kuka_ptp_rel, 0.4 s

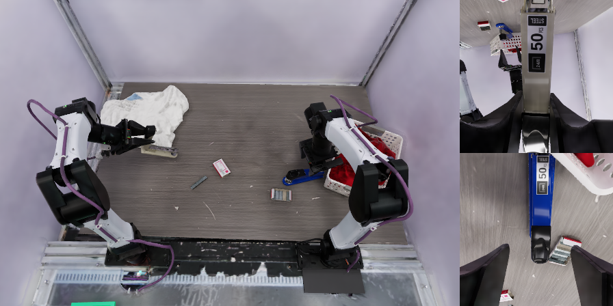R joints 9 94 72 -68 12 85, 285 -256 103, 4 -20 -98, -96 -26 1, 68. L joints 20 93 80 -77 46 -74, 312 265 220, 24 -68 -69, 97 16 19, 25. Camera -166 -1 948, 50 2 -86, 1 -100 -1

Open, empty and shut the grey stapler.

R: GRIP(69.1)
L: PTP_REL {A1 2.64, A2 2.00, A3 -2.55, A4 3.10, A5 -10.88, A6 -1.15}
L: GRIP(0.0)
